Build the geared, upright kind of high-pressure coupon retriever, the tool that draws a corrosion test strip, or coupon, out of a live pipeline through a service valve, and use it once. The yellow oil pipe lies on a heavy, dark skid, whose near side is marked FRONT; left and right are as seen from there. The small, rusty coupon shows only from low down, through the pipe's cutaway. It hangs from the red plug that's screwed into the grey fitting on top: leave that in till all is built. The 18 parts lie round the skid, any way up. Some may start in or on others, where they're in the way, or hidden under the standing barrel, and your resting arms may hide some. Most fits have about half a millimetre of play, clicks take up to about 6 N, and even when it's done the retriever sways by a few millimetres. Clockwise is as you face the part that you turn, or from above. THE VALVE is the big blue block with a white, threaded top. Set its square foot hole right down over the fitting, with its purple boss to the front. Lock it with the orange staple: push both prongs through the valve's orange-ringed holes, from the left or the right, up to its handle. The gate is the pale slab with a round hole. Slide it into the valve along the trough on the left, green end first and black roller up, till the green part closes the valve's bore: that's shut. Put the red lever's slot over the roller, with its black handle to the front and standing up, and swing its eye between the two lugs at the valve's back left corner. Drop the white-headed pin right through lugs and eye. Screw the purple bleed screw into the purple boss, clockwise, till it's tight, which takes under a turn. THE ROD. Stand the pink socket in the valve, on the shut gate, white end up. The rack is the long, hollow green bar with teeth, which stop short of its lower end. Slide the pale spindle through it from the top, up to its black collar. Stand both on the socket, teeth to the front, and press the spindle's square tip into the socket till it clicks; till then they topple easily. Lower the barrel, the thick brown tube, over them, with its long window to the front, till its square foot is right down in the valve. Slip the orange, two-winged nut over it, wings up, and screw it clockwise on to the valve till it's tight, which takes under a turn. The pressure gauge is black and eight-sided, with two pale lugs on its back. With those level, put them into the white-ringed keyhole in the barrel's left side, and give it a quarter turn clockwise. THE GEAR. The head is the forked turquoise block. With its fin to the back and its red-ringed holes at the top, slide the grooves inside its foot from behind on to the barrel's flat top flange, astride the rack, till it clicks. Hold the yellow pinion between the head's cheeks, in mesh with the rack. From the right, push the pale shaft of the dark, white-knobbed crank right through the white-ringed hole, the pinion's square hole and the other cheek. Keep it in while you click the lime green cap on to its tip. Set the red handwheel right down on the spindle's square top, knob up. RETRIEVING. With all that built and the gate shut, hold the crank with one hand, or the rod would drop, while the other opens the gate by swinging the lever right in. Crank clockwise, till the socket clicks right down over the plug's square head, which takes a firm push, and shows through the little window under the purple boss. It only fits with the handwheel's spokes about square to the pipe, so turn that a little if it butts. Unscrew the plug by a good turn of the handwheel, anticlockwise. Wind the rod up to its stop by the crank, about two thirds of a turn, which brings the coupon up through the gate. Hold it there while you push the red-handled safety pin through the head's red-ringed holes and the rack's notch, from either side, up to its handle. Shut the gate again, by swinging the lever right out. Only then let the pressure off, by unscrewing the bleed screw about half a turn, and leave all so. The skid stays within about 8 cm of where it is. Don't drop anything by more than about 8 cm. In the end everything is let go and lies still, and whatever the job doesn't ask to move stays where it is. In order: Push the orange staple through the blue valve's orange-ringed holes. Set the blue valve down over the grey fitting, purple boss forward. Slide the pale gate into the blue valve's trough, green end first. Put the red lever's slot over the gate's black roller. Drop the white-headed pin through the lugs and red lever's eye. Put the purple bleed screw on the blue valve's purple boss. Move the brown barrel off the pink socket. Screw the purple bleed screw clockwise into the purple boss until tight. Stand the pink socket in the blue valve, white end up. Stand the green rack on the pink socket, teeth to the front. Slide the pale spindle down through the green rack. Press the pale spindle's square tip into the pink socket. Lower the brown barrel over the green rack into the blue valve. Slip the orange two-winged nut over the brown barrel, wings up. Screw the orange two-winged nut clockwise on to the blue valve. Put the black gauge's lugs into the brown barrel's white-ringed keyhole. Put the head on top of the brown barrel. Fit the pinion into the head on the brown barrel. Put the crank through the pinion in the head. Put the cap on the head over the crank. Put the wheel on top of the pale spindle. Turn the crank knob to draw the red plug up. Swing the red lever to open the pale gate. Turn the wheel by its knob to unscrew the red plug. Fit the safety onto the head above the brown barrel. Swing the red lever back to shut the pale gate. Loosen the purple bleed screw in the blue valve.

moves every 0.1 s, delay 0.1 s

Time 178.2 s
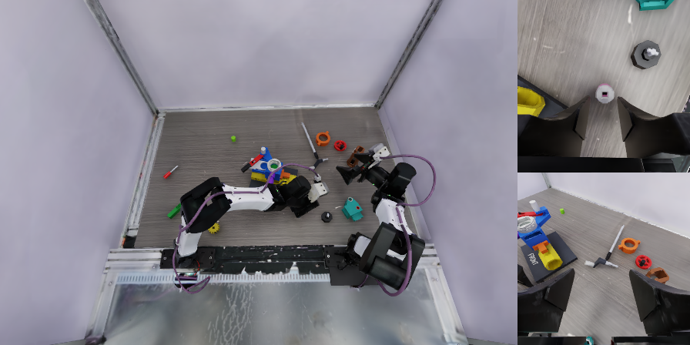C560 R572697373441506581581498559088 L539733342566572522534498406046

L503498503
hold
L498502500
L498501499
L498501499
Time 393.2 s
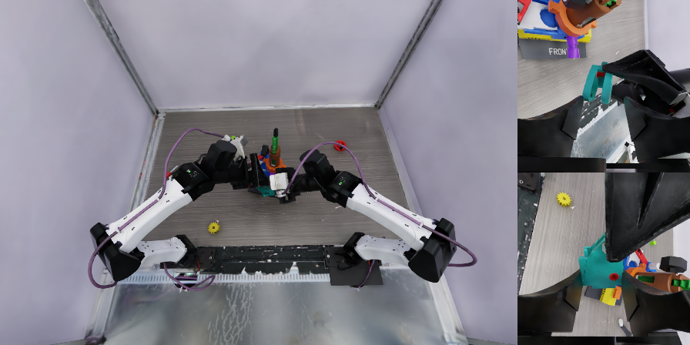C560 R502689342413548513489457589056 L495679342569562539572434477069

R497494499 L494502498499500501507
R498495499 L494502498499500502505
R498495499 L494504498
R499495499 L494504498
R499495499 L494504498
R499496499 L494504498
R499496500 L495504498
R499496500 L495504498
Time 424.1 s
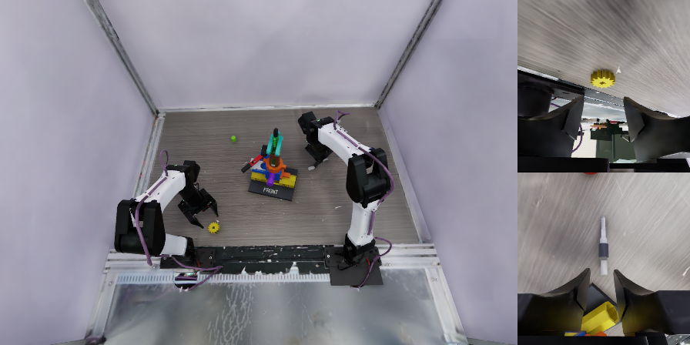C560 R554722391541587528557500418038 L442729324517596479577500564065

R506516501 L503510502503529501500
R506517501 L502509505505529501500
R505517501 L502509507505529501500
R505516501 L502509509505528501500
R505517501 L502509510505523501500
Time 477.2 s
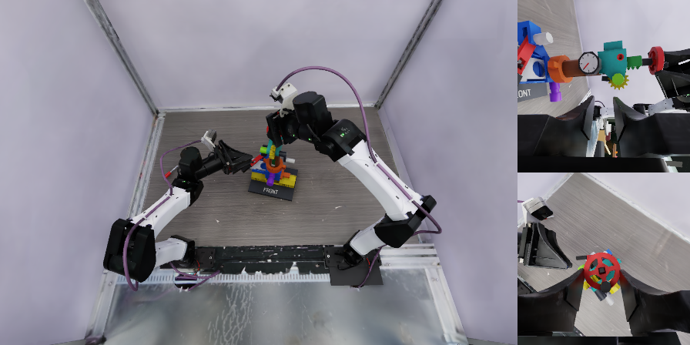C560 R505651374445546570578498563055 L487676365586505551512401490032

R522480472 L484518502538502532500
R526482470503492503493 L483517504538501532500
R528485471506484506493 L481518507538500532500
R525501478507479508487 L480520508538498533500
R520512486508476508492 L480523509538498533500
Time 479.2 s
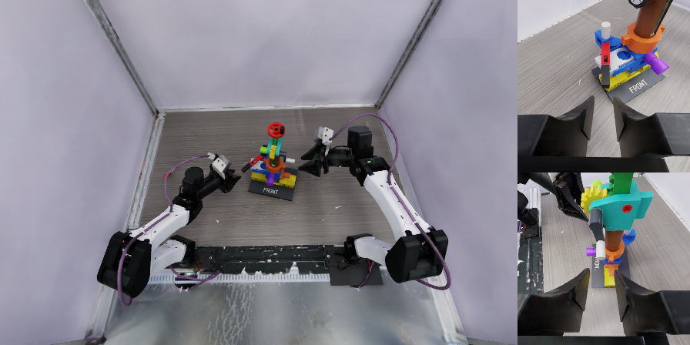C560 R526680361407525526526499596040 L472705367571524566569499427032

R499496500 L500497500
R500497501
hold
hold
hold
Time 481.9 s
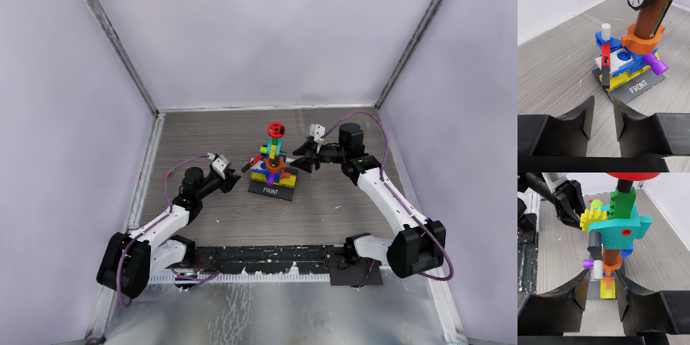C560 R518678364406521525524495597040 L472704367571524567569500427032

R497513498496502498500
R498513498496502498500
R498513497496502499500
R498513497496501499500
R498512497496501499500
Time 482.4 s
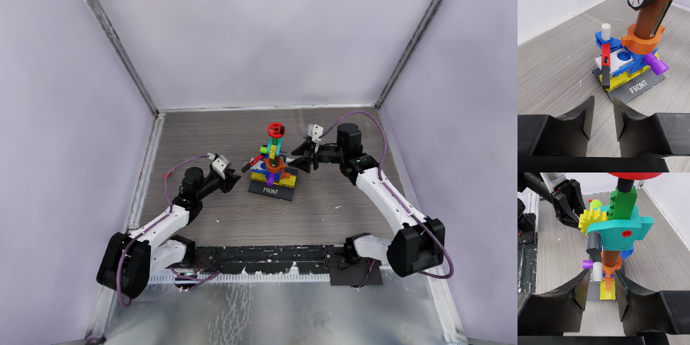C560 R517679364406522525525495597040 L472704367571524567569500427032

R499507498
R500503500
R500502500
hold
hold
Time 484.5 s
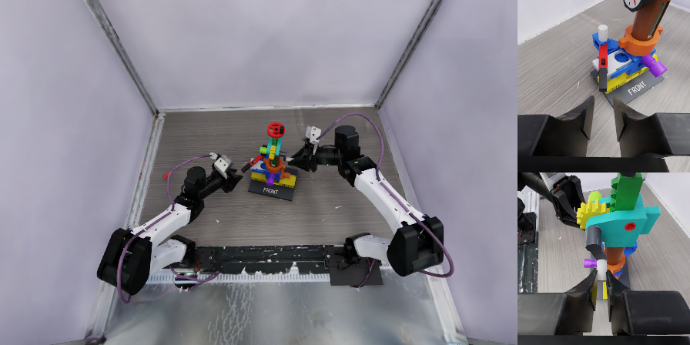C560 R517682364406523525526498597013 L474705368571524566568499427032

R502499502 L507498510502498499494
R502499502 L507499510502498500494
R502499502 L507500511502498500492
R501499502 L507501511
R501499502 L507500506501491499491
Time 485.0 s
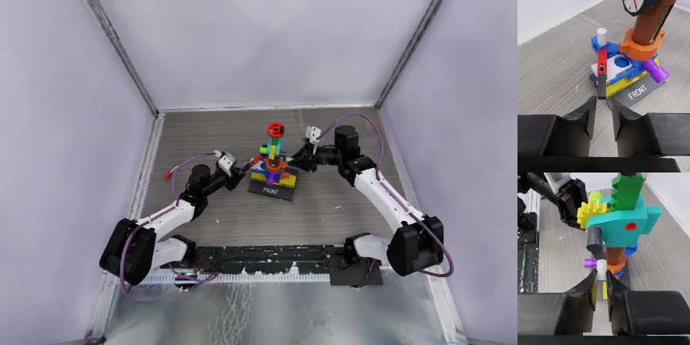C560 R517682364406523525525498597014 L476705370571524566568499426026

R501499501 L506500502501485499493
R501499501 L510498496501479499495
L509497494502474498500
L511499492501473498500
L510500493501472498500
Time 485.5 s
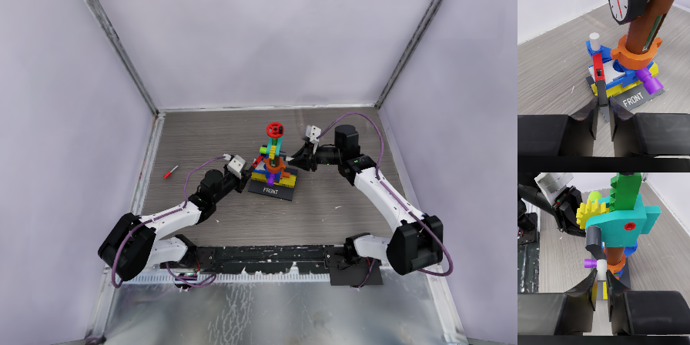C560 R517682364406523524525499597014 L484705367563524574576501435018

L509501497500473498500
L508501501500475498500
L504500504501479498500
L501500504501481498500
L501500504501483498500
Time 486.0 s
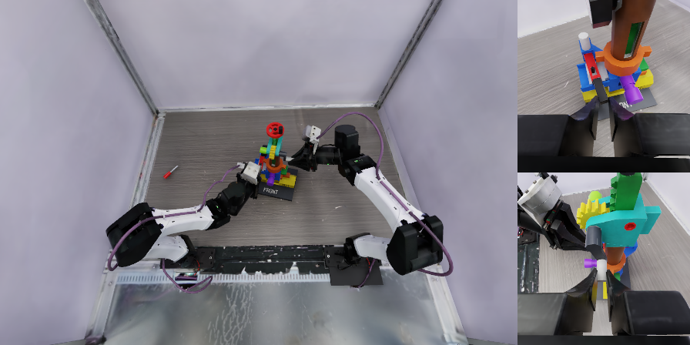C560 R517682364406524524525499597014 L491706364546524586588501452018

L502499503501486498500
L503499502501489498500
L502500501500491499500
L502502501500492500500
L503503500500493500500
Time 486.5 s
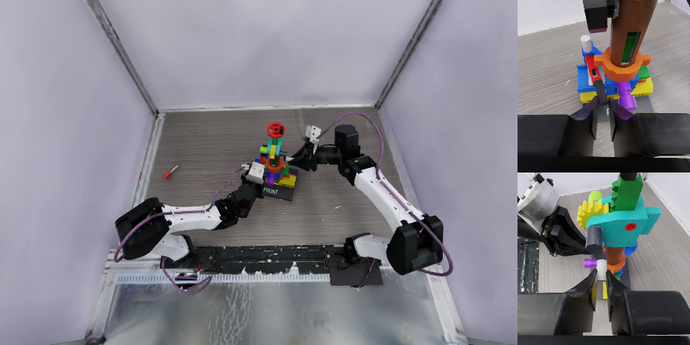C560 R517682364406524525525498597014 L494705364537522590592500462018

L501505500500493502500
L501505499499496501500
L500505499499497501500
L500505499
L501505499
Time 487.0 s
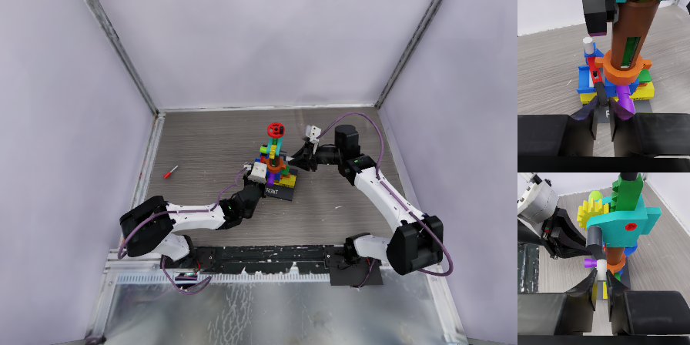C560 R517682364406524525525498597014 L495704364532521592595500468018

L501505499
L501505499
L500504498
L500504498
L500503498
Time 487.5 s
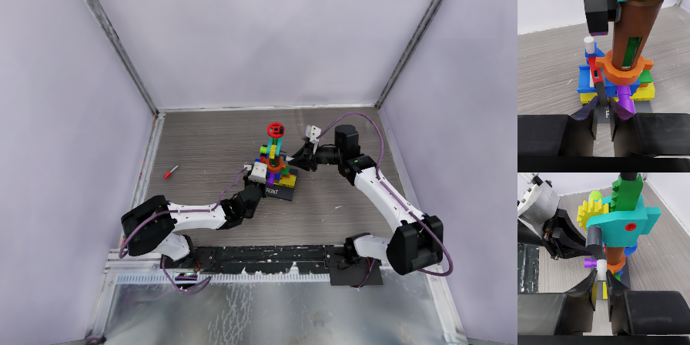C560 R517682364406524525525498597014 L495705364530521593595500469018

L500503499
L500503499
L500503499
L500503499
L500503499
L500502499
L500502499
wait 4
L499500496
L497499493
L493498483500500500508
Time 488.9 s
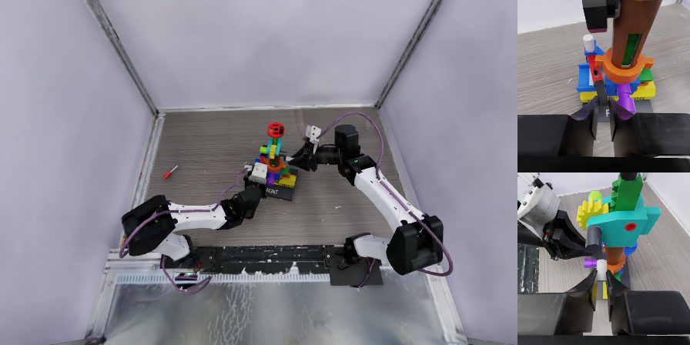C560 R517682364406524525525498597014 L495705364530522593595500469018

L490496473500500501508
L489491470499501500509
L488486475500500500500
L488474478498503502500
L488464477497506505500
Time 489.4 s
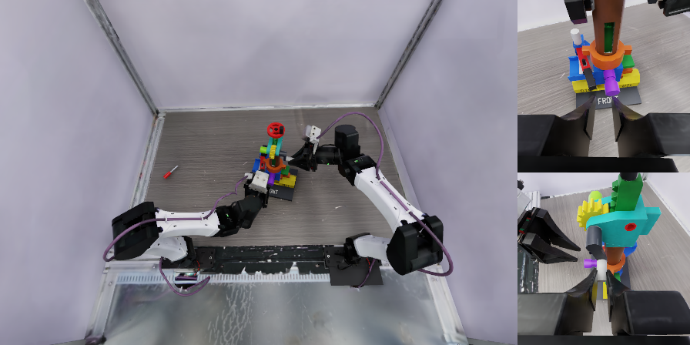C560 R517682364406524525525498597014 L497702353538524589592499461028

L493446484496513505500
L501430494496519503500
L502429506496523503506
L500436515497525506506
L499443519499526507507
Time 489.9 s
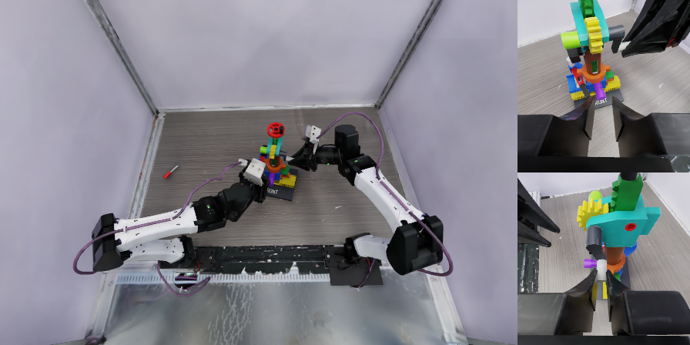C560 R517682364406524525525498597014 L498678350554525580583495445031

L501443518500528507500
L505442521502528505500
L508442524503528503500
L511454521503524502500
L513465516504521502500
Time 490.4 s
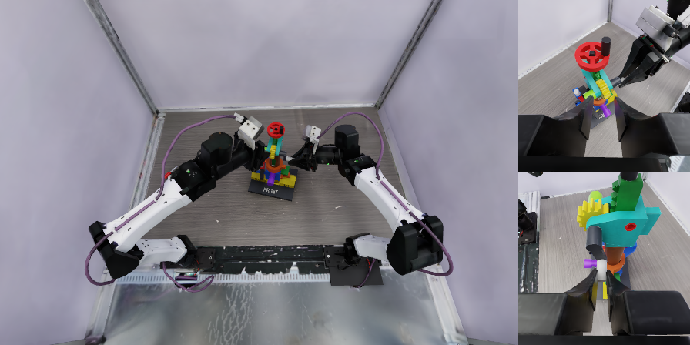C560 R517682364406524525525498597014 L499654362573527563567496426036

L515477509504517501500
L514481509504513501500
L509484510505508500500
L505484510505505499500
L501485510505502499500
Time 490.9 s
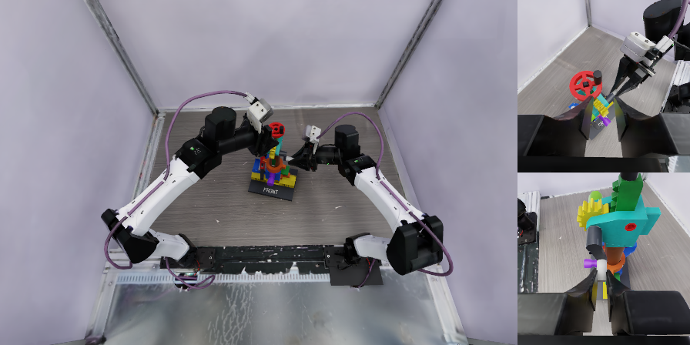C560 R517682364406524525525498597014 L507648365583528548551496414036

L500485511505501499500
L501485512506500498500
L499487512506499498500
L496489511505499499500
L495487510506498498500
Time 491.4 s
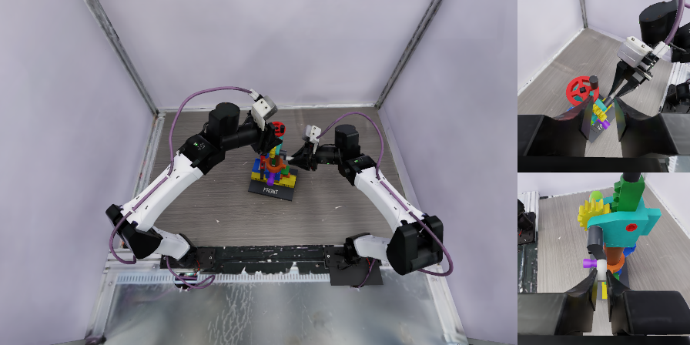C560 R517682364406523525526498597014 L509647366585528545548496413036

L495487510506498498500
L494487509506498498500
L494487509506498498500
L495487508505498498500
L496488506505499498500
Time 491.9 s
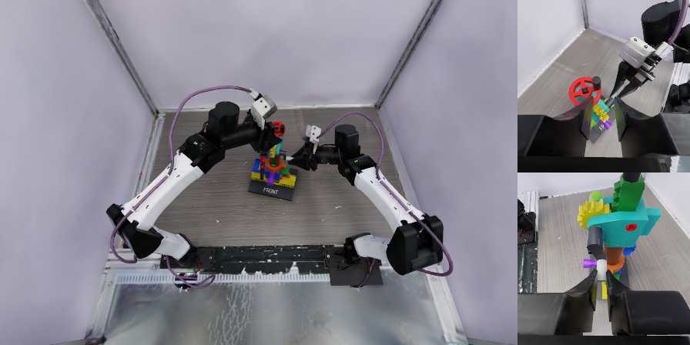C560 R517682364406523525526498597014 L509647367584528546549497413036

L498489503504499498500
L499493501
L500496499
L499498499
L499499499
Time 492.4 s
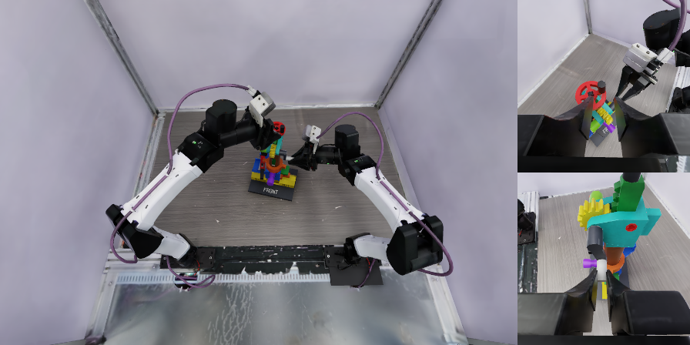C560 R517682364406523525526498597014 L508645369584525548549499413036

L499499499
L499499498
L499499498
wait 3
L500502500
L500503500
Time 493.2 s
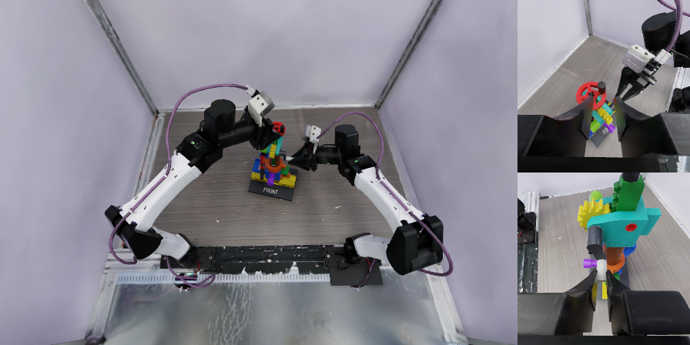C560 R517682364406523525525498597014 L508643369584524548549500413036

L500503501
L501503500
L501503500
L506504504
L510505508
L513505511
L513505510
L513504509
L512503507
L512501507
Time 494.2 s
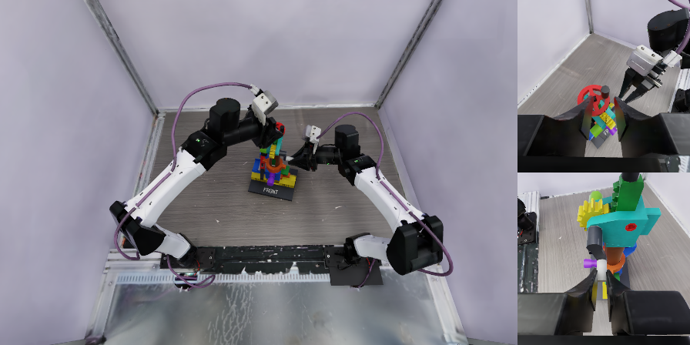C560 R517682364406523525525498597014 L510645371584525549550499414036

L513501507
L514503508
L513502507
L511501505
L508500504
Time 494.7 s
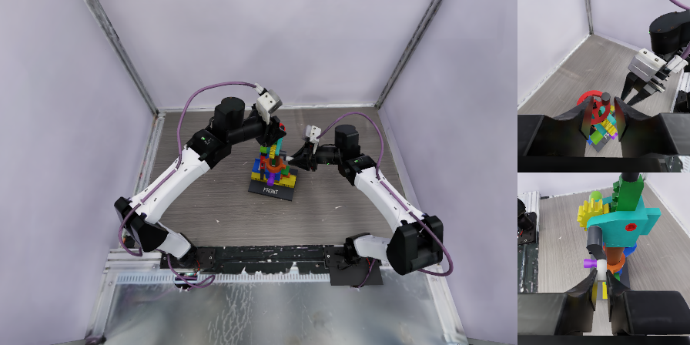C560 R517682364406523525525498597014 L512646373584525549550500414036

L506499503
L506499503
L506499502
L506500502
L504501501
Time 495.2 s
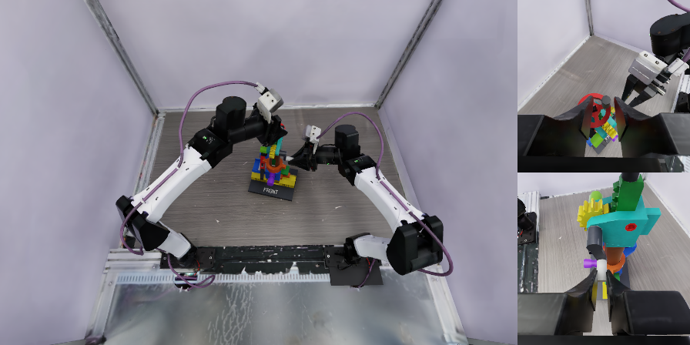C560 R517682364406523525525498597014 L514646373584525549550500413036

L502501500
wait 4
L499499499
L499498498
L499498498500501500464
L499498498500501500464
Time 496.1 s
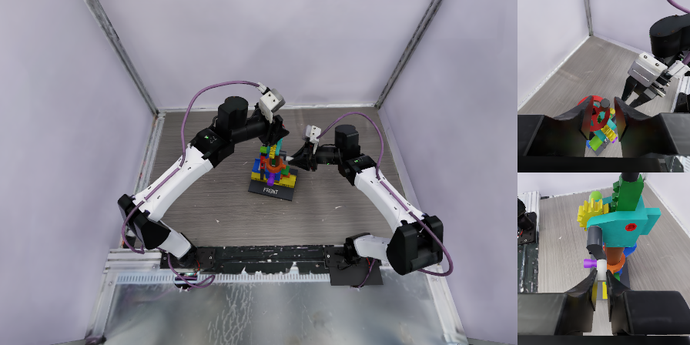C560 R517682364406523525525498597014 L515646374584524548550499413030

L499498498500501500476
L499499499500500500488
L499499499500500501488
L499499499500500501488
L499499499
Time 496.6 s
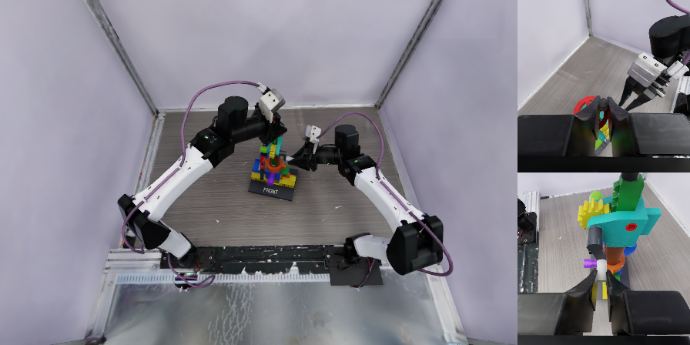C560 R517682364406523525525498597014 L515646374584524548550499413013

L499502499
L499504499
L499504499
L500503499
L500502500
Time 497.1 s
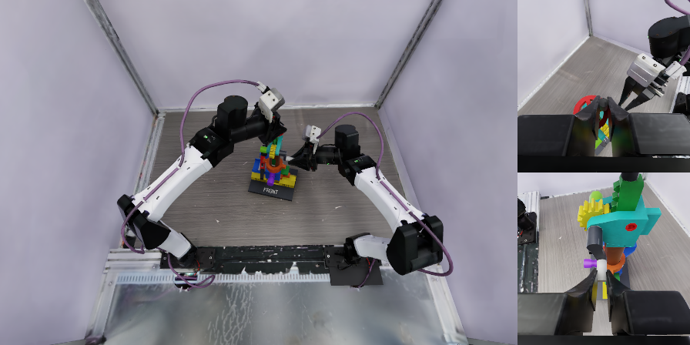C560 R517682364406523525525498597014 L514645373584525548550499413013

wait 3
R500500496 L501501501
R499501493 L502502503
R499501492 L502503503
R499501491 L503504505
R498502490 L504505506
R497503488 L504506508
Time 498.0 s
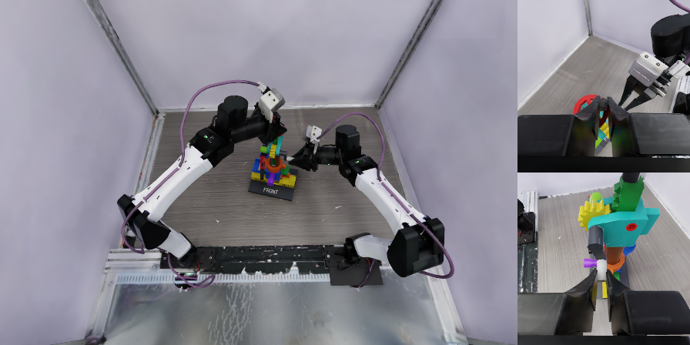C560 R518681364407524526527497596013 L514646373584525548550499413013

R496503487 L503506509
R496503489 L502504508
R497503492 L502502507
R498503494 L503501505
R498503495 L503500505
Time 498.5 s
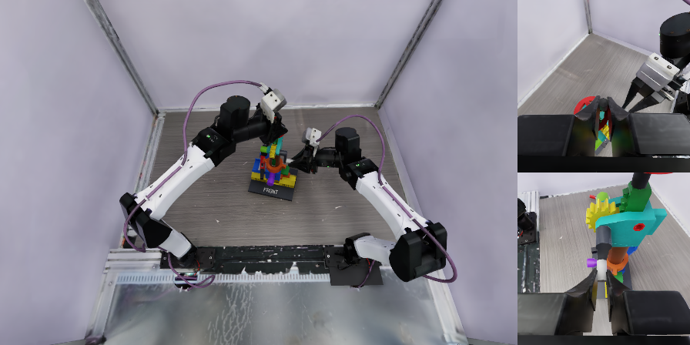C560 R517681362407524527527497596013 L515648374584526548550499413013

R498503495 L502500505
R498503495 L502500505
R498503495 L502500504
R499503497 L501500503
R499502499 L500499501
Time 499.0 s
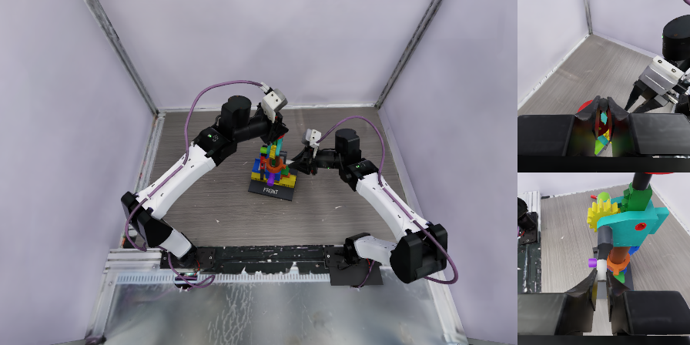C560 R517681360406524526526497596013 L516648375584526548550499413013

hold
hold
hold
hold
hold
L500502499
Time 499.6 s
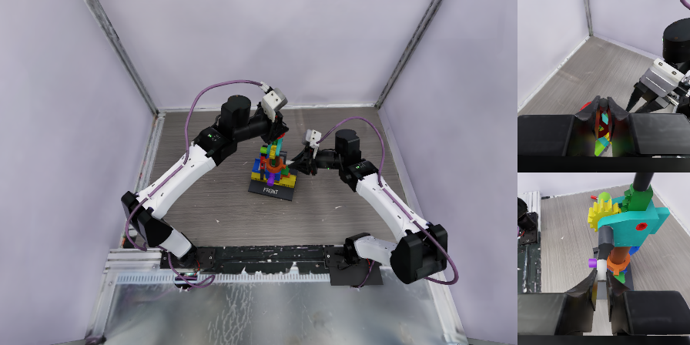C560 R517681360406523526526497596013 L516647375584525548550500413013

L500502500
L500502500
R499500497 L499503499
R498499494 L499504498
R498498492 L499506498
R498497490 L500505498
R499495490 L500503498
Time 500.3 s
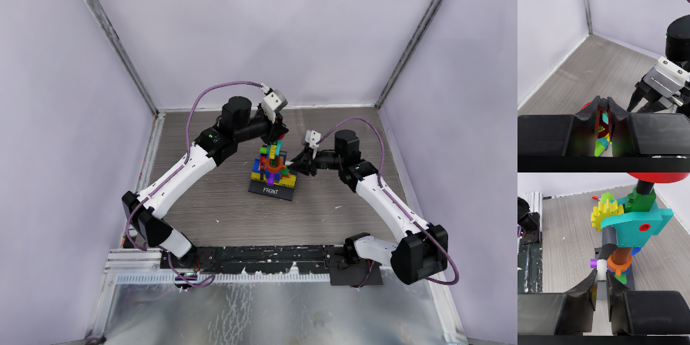C560 R516681360406523525526498597014 L516649375584526548549499413013

R499495490 L499502497
R499495491 L499502497
R499495492 L499501496
R500495492498502499490 L499501495
R500494492497501499490 L498503495
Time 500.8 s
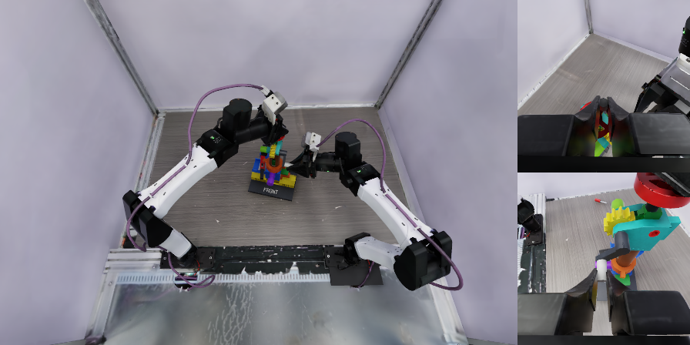C560 R515679356406522525525497597014 L516651376584525548550500413013

R500491492 L499504495
R500489493 L499504496
R500486494 L499504496
R500484494 L499505496
R500484495 L499505496
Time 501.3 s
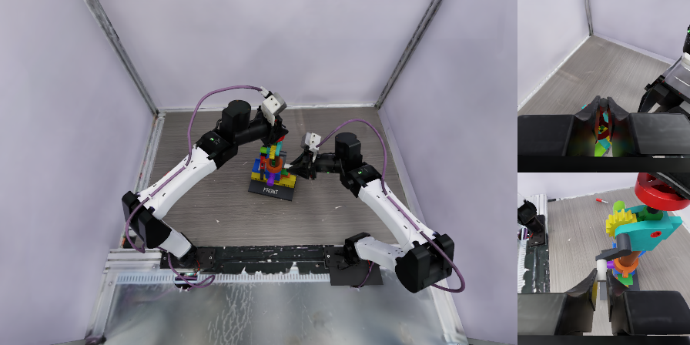C560 R515678355406523525525498597014 L516651376584524548550500413013

R500483495 L499505496
R500482496 L499506496
R500481497502501500490 L500505496
R500483497 L500503496
R501485498 L500500497
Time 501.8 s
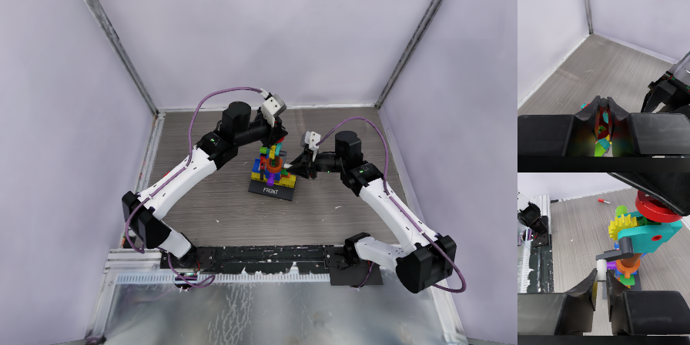C560 R514676353406524524525499597014 L516653376584524548550500413013

R501486499 L499500498
R501487499 L499500498
R501487500 L499500498
R501488500 L499500498
R501489500 L498500499
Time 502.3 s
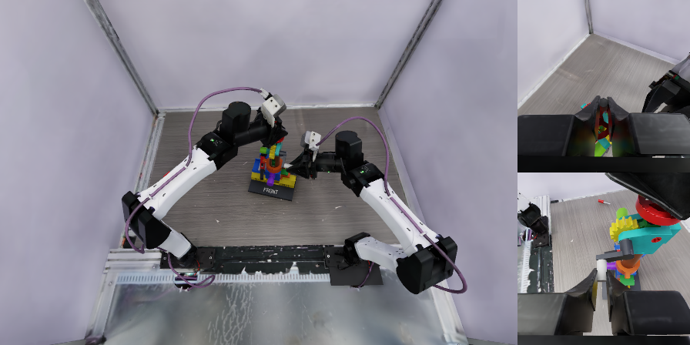C560 R514674353406524524525499597014 L516653376584524548550500413013

R501493500
R501494501
R501494501
R501494501
R501494501
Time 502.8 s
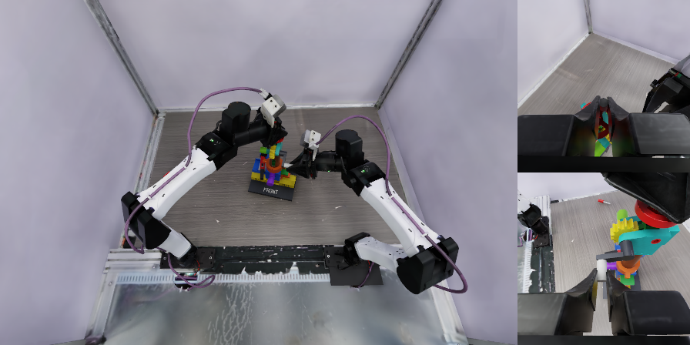C560 R514674353406525525525499597014 L516653375584525548549500413013

R501495501
R501496501
R501496501
R501496501
R500496501
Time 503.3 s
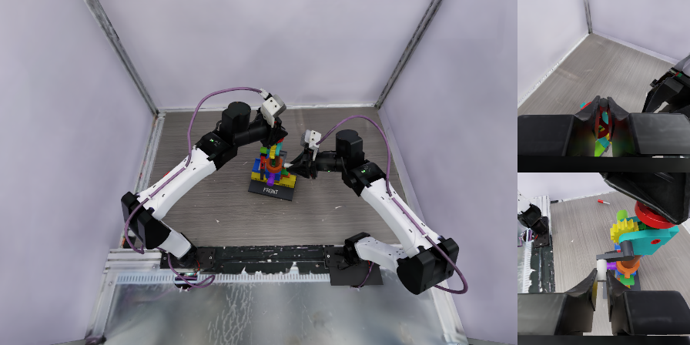C560 R514673353406525525526499597014 L516653375584525548549500413013

R500496500
R499496500
R500496500
R499496500
R500496500
R499496500
R500499501
R499501502 L501500501
R500505502 L501499501
R500508502 L502498501
R499508502 L502498508
R499508502 L502498513
R499508502 L502498516
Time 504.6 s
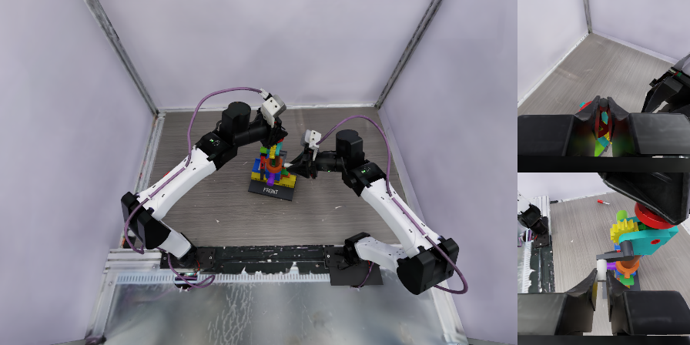C560 R514673353406524525526499597013 L516653375584525548549499413013

R500508502 L503498517
R500508502 L503497518
R500508501 L502497518
R500508500 L502497520
R499508499 L502497520
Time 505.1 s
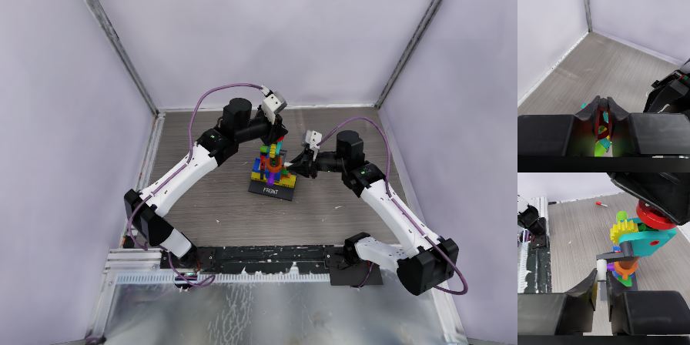C560 R514673354406522526526496596013 L516653377584526547549498413014

R499508499497499499490 L501498521
R499508499497499499490 L501497520503499499490
R499508498497499499490 L501497519503499499490
R499508498497499499490 L501497519504498499490
R500507498497499498490 L501497519504498499490
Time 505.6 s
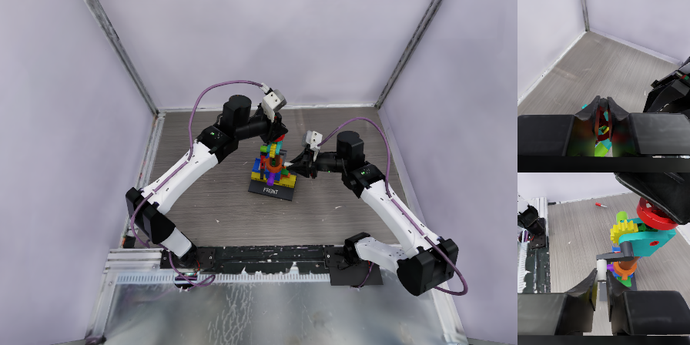C560 R514673354406522526526495596013 L516653378585527544547497412013

R500507498496499498490 L501497519504497499490
R500507499497499498490 L502497518504498499490
R500506498497499499490 L501497516504498499490
R500506498497499499490 L502498513504498499490
R500505499 L502498511504498499490
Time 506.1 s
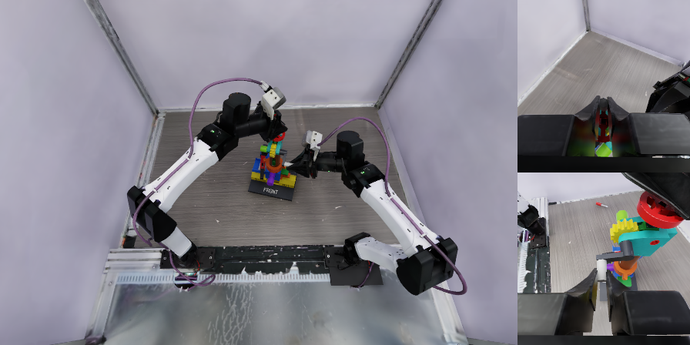C560 R515674354406522526526496597013 L516653380585527545547496412013

R500505499 L503498511504498499490
R500504499 L503498511504498499490
R500502499 L503498510504498499490
L503498509504498499490
L503498509504498499490
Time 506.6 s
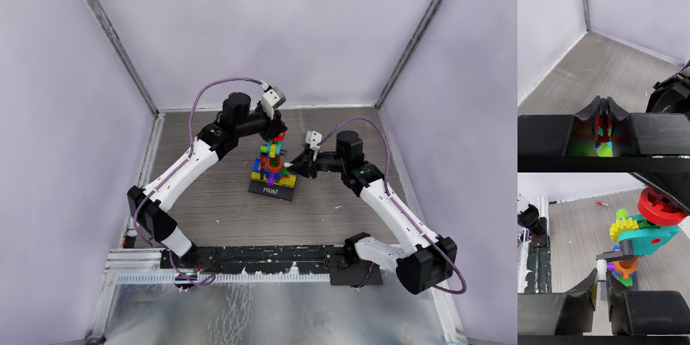C560 R515675354406523525526498597013 L516653380585527545547496412013

L503498509504498499490
L503498510504498499490
L503498509504498499490
L503498509504498499490
L503498509504498499490
L503498509504498499490
L503498510504498499490
L503498509504498499490
R500501500 L493497509504499499490
R500502501 L484497509504499499490
R500503501 L478497508504499499490
R501503502 L476498504504499499490
R501503501 L477498497504498500490
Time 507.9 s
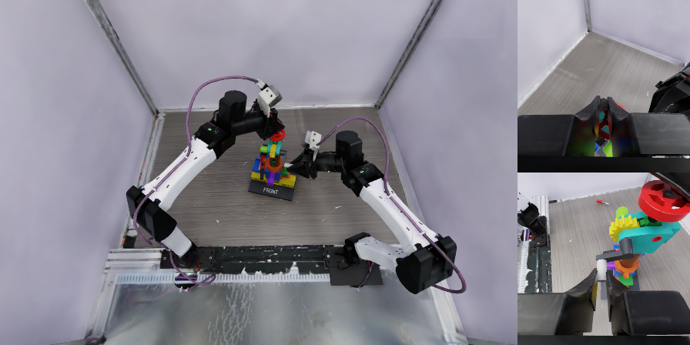C560 R515675354406523525526498597013 L513652382586526544547496412014

R501503502 L477499492503498501490
R501502502 L481499492503498501490
R501503502 L483499489
R502503503 L486500486
R502503503 L486500485
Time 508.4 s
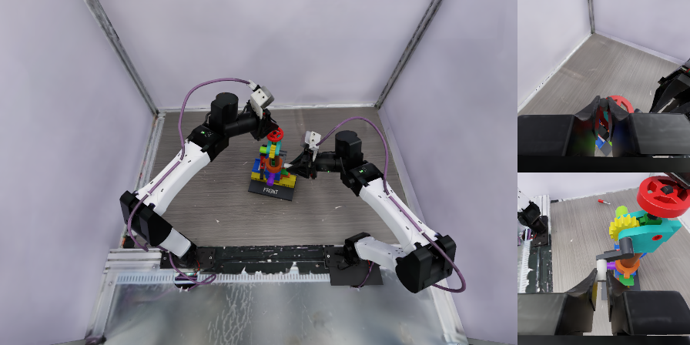C560 R514676354406523524524499597013 L509652382585524546548498412014

R502503503 L488500486
R501501503 L490500485
R501501504 L492500484
R501501504 L493500481
R501501504 L494500481
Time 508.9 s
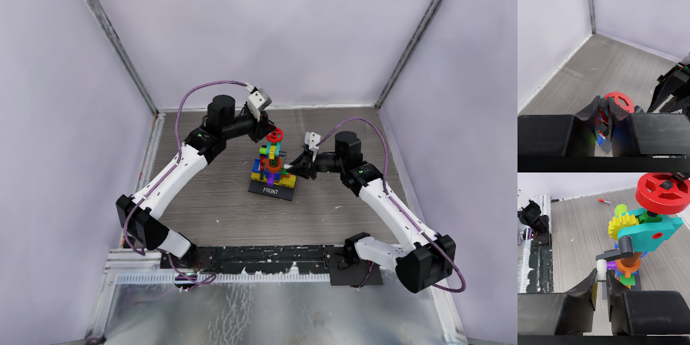C560 R514677353406524523524499597013 L507651380585524547549500413013

R501500503 L495500482
R501500502 L497500483
R501499502 L497500483
R501499502 L497500483
R501499502 L497500483
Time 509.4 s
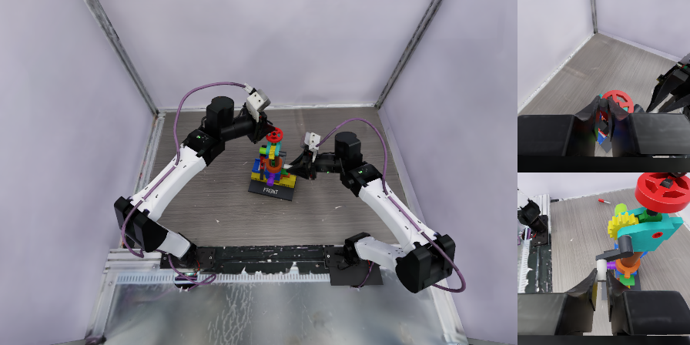C560 R514677354406523524524499597013 L506651380584524549550500413013

R501499502 L497500485
R500499502 L499501490
L501501494
L502502497
L502502498
